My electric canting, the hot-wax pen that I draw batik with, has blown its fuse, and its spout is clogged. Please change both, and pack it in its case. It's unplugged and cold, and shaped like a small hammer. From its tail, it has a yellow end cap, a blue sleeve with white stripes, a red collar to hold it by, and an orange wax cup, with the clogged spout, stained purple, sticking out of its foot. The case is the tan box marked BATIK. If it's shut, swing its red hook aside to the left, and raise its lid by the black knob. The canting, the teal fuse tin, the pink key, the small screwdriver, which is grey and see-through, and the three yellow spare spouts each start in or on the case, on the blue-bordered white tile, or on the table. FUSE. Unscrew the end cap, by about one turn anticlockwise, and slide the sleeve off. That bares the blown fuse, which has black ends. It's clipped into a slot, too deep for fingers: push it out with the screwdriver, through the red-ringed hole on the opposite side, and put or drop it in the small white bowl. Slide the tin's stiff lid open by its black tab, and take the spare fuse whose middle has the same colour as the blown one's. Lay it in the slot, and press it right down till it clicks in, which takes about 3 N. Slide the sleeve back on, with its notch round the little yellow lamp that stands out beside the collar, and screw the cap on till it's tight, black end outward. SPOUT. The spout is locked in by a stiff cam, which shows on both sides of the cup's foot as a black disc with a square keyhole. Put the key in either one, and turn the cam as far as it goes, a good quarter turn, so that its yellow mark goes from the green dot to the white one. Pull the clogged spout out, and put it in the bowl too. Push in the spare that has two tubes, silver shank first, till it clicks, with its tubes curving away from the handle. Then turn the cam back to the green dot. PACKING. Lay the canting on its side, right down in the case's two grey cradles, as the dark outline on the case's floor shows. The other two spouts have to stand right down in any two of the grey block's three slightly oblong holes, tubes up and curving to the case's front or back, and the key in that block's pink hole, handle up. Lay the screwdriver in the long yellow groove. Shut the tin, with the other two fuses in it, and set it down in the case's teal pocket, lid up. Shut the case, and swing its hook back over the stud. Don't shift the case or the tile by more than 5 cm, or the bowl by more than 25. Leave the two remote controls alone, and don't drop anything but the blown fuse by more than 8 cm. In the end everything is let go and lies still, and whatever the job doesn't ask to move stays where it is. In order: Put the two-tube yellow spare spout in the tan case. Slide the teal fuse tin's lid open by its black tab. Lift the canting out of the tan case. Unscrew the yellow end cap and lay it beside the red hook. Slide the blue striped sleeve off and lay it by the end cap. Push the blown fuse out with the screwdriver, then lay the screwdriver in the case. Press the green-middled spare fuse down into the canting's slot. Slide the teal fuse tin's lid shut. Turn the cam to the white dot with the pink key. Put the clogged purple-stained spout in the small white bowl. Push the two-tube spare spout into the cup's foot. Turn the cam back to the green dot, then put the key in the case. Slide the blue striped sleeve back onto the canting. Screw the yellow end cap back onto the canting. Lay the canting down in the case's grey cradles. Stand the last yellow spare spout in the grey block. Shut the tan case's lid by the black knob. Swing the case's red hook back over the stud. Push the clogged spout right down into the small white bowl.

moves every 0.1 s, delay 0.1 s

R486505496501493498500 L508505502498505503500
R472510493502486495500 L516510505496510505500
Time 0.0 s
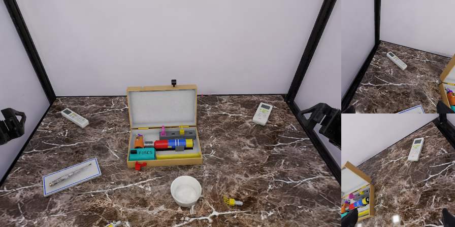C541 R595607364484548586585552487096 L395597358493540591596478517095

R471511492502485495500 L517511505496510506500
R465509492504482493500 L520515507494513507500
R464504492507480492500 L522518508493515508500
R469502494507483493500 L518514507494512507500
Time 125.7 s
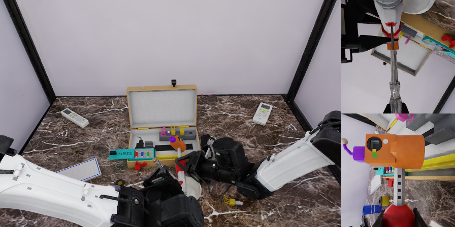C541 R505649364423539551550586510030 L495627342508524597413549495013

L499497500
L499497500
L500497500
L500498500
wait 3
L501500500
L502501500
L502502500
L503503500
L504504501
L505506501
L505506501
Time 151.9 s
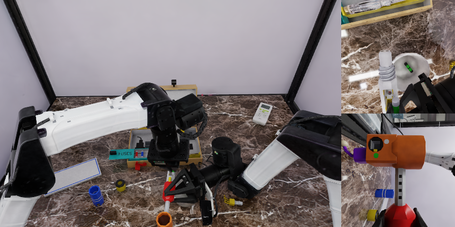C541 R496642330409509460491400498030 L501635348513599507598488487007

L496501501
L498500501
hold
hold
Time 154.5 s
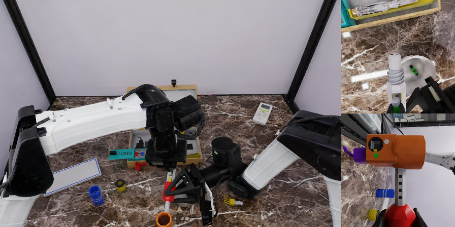C541 R496642330409510460490400499030 L499637349511599509599491487009

L501500500500500500507
hold
hold
hold
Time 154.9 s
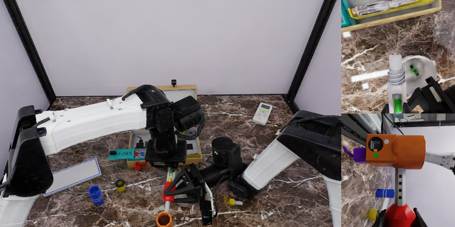C541 R496642330409510460490400499030 L499637349511599509599491488017

hold
L501496500
L501493501
L501493500500500499483
L499495500499500500484
L497500499498500501493
L497500499
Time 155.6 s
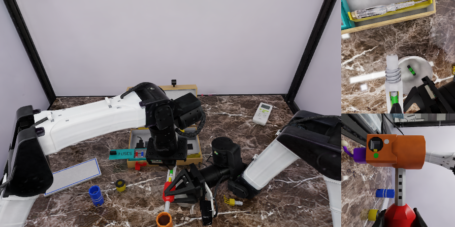C541 R496642330409510460490400499030 L500635350512599510599489488000

L498500499
hold
L499502500
L499504500
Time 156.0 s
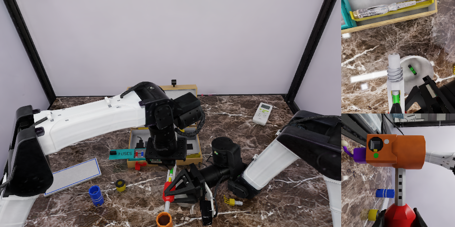C541 R496642330409510460490400499030 L499634350512599510599490488000

L500505500
L500505499
L500505499
L500505499
L500505499
L500505499
L500505499
L500505499
L500505500
L500505500
L500504500
L500503500
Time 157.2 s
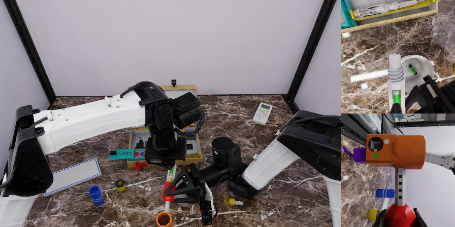C541 R496642330409510460490400499030 L499635350511599509599490488000

L501502500
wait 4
L501504500
L501507500
L502509499
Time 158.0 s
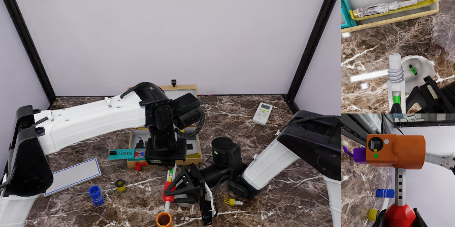C541 R496642330409510460490400499030 L499636350512599509599490488000

L502510498
L503510498
L503511498
L503509498
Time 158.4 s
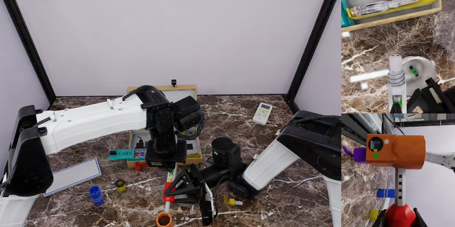C541 R497643330409510460489401500030 L499638350511599508599490488000

R499497500 L503509498
R499497500 L502509498
R499497500 L501509498
R499497500 L501508498
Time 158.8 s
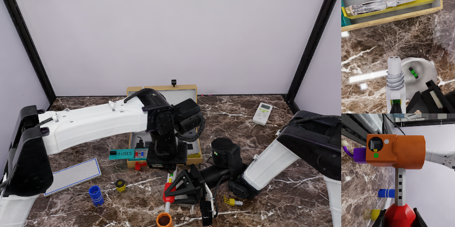C541 R497643330409511461488401502030 L500640350512599508599489488000

R499496500502499503490 L501507498
R499495500503499504490 L501506498
R499495500503499504490 L501506498
R499495501503499504490 L501505497
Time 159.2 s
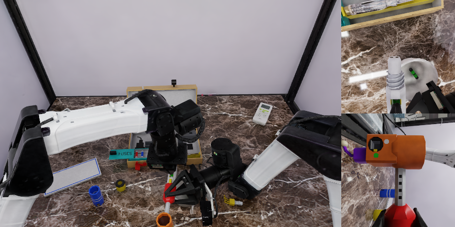C541 R497644330409511461487401503030 L500640350512599508599489488000

R499495500503499504490 L500505498
R499495501504499504490 L500505499
R499495500503499503490 L500505499
R499495500503499503490 L499499500499500500500
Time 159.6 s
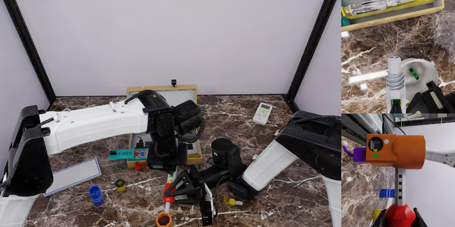C541 R497644330409510461488401503030 L500640350512599509599489488000

R499494500503499503490 L497494501498500499500
R499495500503499503490 L497489501
R500495500503499502490 L497484500497501498500
R500496500 L497486500497501499500
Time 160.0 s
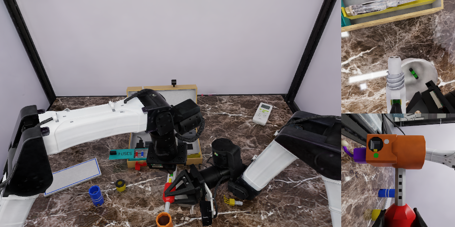C541 R496643331408509461490400500030 L500639350512599508599489488000

L498490500
L498493500
R500503501497500497490 L498496501
R500503501496501496490 L498496501
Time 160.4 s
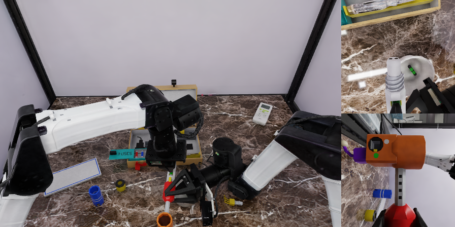C541 R496642330409508460493400496030 L500637350513599506599488489000

R500503501496501496490 L498496501
R500503501496501497490 L499497501
R500504501496501497490 L499497501
R501505500496501497490
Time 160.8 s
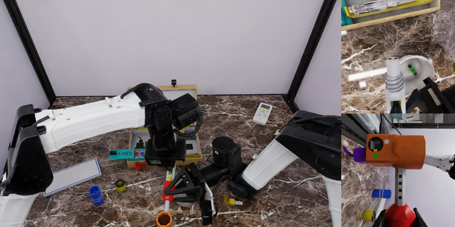C541 R496641330409508459493400496030 L499637350513599506598488488000

R501506500496501497490
R501506500496501497490
R501507500496501496490
R501507500497501497490
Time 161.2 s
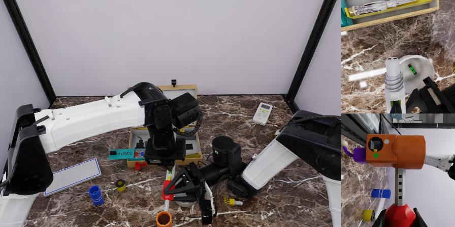C541 R496641331409508459493400497030 L499636350513599506598488487000

R501506500497501497490
R501506500498501497490
R501505500498501498490
R501505500
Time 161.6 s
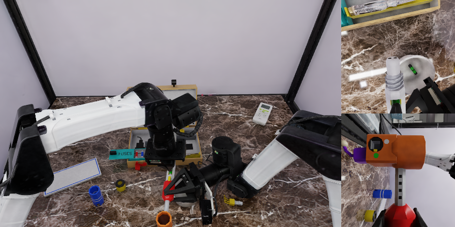C541 R496641330409508459492400498030 L499637350513599505598488487000

R501503500
R501503500
R501503500
R501503500
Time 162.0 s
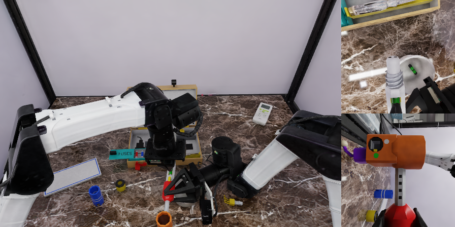C541 R496642330409509460491400499030 L499637350513599506598488487000

R501502500
hold
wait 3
L499491501500501500500
L497482501500503500500
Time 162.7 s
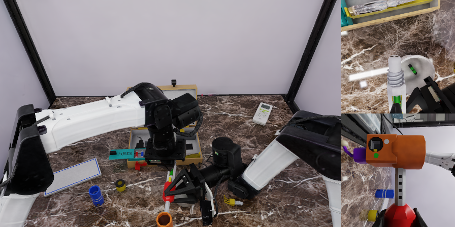C541 R496642330409509460491400499030 L499636350513599506598488487000

L487478506502511500500
L477481510502518501500
R502497505494504496490 L466489513502524503514
R505494511488508492490 L461488515503527502507
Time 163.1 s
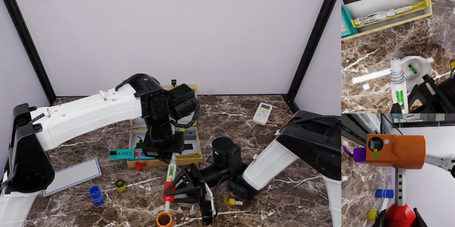C541 R496642330409509460490400500030 L496632355513599506597488477002

R507490514483511488490 L460489513503529501507
R507486516480513487490 L462490512504531499500
R508487518479514486490 L465494513504532498506
R508493517477514484490 L467498514505533498505
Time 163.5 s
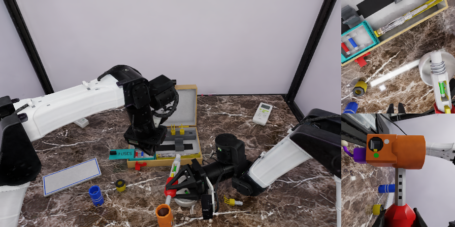C541 R498637334406512468483403515030 L482631360511599504589491455008

R509499517475514483490 L471500517505533497507
R510501517474514482490 L472501517506533497500
R511502518474514483490 L473502517506533496507
R511502519475514483490 L472503517506533496500
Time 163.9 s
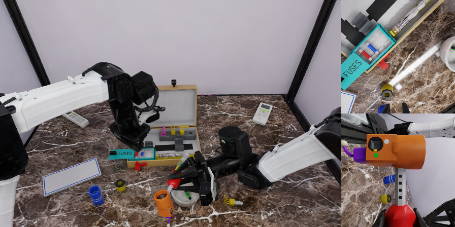C541 R501636338405520477473412538030 L472634367511599502574493433016

R510502520476514484490 L473504517506533496507
R509501520476514484490 L474505517506533496500
R508500520477514485490 L475507516506534496505
R508501519477514485490 L475508515506534496500
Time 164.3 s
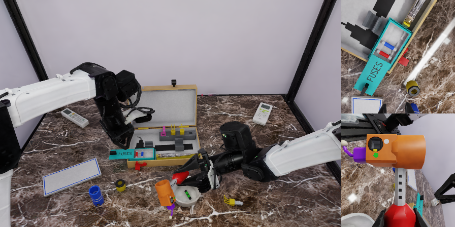C541 R504638342406530485467427560030 L461637373512599501554494416023

R508503518478513486490 L476510515506534496500
R508505518478513486490 L477512514506533496500
R506502513484510490490 L487508508505525495500
R505501511485509490490 L491511506505524496500
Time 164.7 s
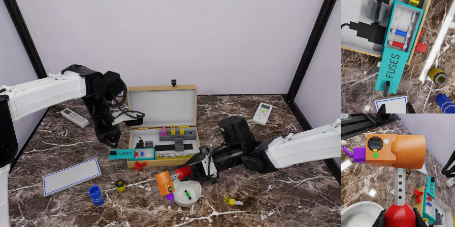C541 R506640347409540490467445577030 L452642379513599500530496405025

R505501510486508491490 L494513504504522496500
R504499511486508492490 L494515504504521496500
R503496510490506495490 L496511503503516496500
R503498508491505496490 L500512501502511497500
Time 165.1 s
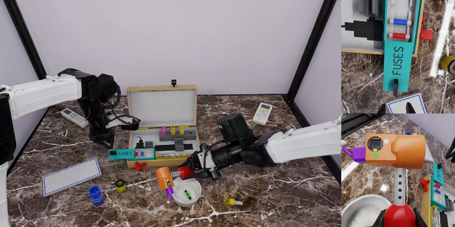C541 R508642349412547492470458586030 L449645381514599501514499401025

R502498506492504496490 L504513498501508497500
R501497507493504496490 L505516496500506497500
R500496507494503497490 L505517495499505497500
R500497507494503497490 L505516496499504497500
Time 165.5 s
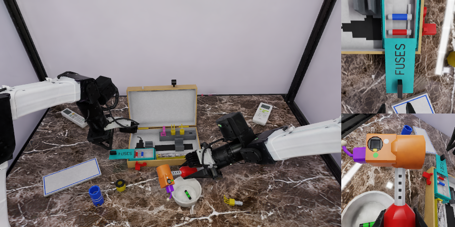C541 R509643350414550492472465589030 L448648381515599502508501400025

R500498507494503497490 L505515496499504497500
R500499507494503497490 L504517496499503498500
R500499507495502498490 L504516495498503498500
R500499506496501498490 L503514495498502498500
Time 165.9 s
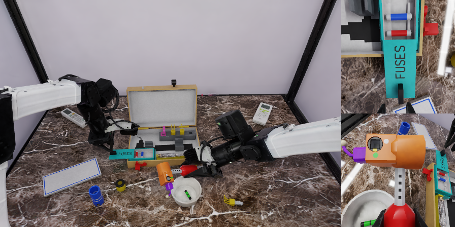C541 R509643351415552493474470592030 L449650382516599503506502400025

R499499505 L503512495498502498500
R498499504 L503510494498502498500
R498499503 L503509494498502498500
R498499503 L503509494498502498500
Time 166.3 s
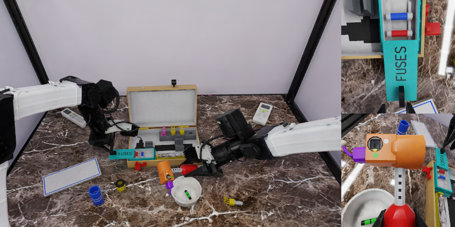C541 R509643351415553493474471592030 L449651382516599503505502400025

R498499503 L502508494
L502504497
L502501499
hold
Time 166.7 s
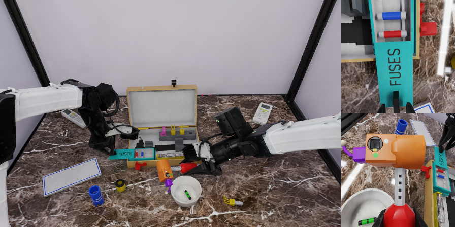C541 R509643352416553493475472593030 L449653381517598501504500400025

R500499498
R499499498
R499499498
R499499498
R499499499
hold
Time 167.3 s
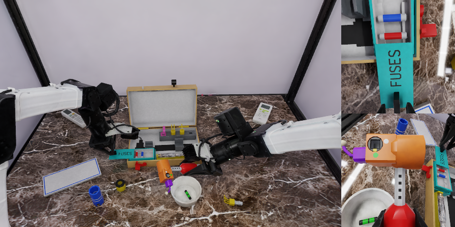C541 R509643352416553492474473593030 L450653381518598501504500400025

hold
hold
hold
hold
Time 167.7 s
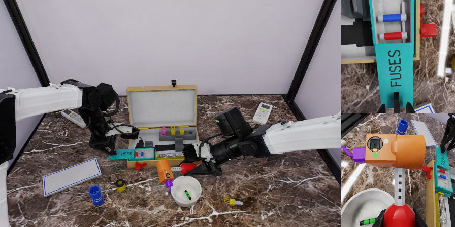C541 R509643352416553492474473593030 L450653381518598501504500400025

L503502499
L506505499
L506504499
L504504499
L503503499500500501476
L503502499500500501476
L503502499500500501488
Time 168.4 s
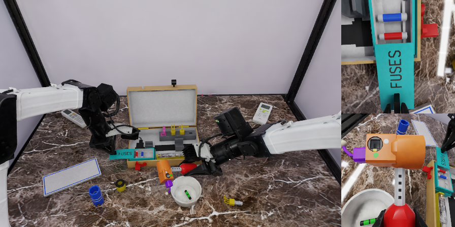C541 R509643352416553492474473593030 L450653381518598501504500400006

L503502499500500501495
L503502499500500501495
L502502500500499501495
L511502500
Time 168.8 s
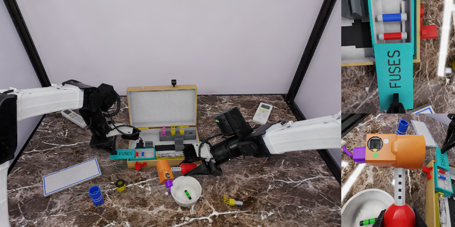C541 R509643352416553492474473593030 L450653381518598501504500400006

L520502501
L527501502
L530501502
L526501502
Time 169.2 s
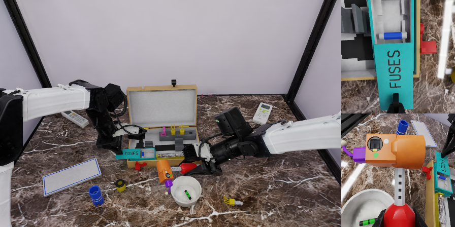C541 R509643352415553492474472593030 L458653381518598501504501400006

L522501501
L518502501
L510502501
L508502501
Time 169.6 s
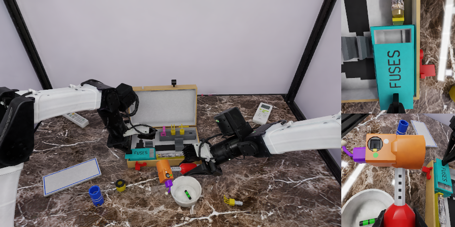C541 R509643352415553492474472593030 L464653381518598502504501400006

L507502501
L509502501
L510502501
L510502501
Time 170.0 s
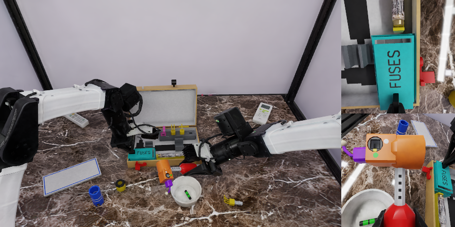C541 R509643352415553492474472593030 L467653381517598501504501400006

L510502501
L507502501
L505502501
L505502501
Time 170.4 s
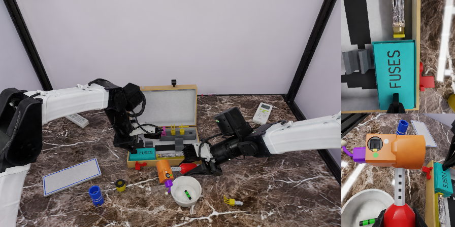C541 R509643352415553492474472593030 L468653381516599501504500400006

L505502501
L505502501
L505502501
L505502501
L505502501
L505502501500500499520
L505502501500500499520
L505502501500500499517
L503497503
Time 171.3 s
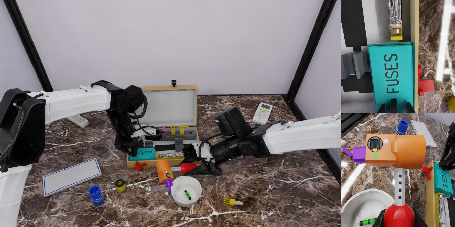C541 R509643352415553492474472593030 L469655380515599500504499400025

L501496504
L501496503
R506500501498502499490 L497483504
R511501503496504497490 L493470504501499498500
R516502505494506496490 L496467504504493496500
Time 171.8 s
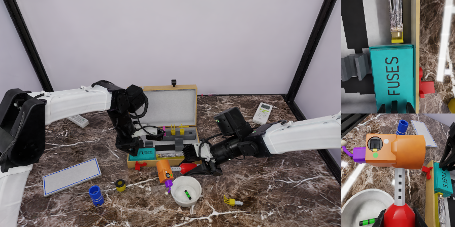C541 R509643353415553493475473593030 L470653382517599502504501400025

R520503504492508494490 L499470500506487494500
R521502503491508493490 L502474500509481492500
R522501502490509493490 L507474503512478490500
R522499502491509493490 L512476509515476489500
